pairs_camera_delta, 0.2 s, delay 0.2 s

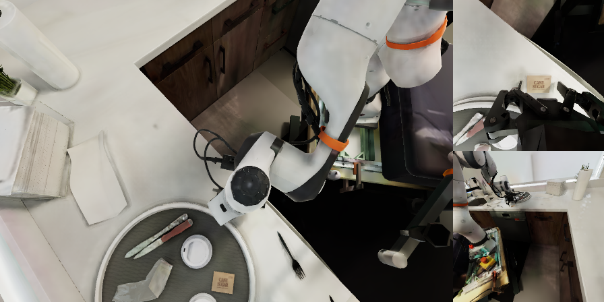R 41 163 711, 0 30 96, 98 21 -6, 87. Camera 737, 0 -29 -96

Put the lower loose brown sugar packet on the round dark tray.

position x=-3 y=+2 z=+0 rotation rx=-0.1 ry=+0.4 rz=-0.2 grip=+1
